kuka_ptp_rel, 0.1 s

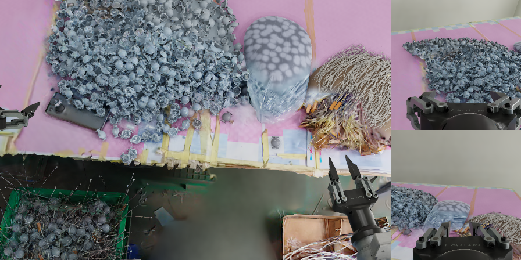R joints -95 59 45 133 33 -21 -3, 445 -258 173, 94 20 -26, 21 -98 0, 36. L joints 103 -9 -75 -99 -72 35 23, 533 448 233, 74 -31 -60, -36 -93 3, 101. Camera 121 38 1156, 36 2 -93, 6 -100 0

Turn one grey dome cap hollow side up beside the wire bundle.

R: PTP_REL {A1 1.23, A2 0.96, A3 -3.09, A4 -1.06, A5 -2.25, A6 1.02, A7 1.63}
R: GRIP(36.0)
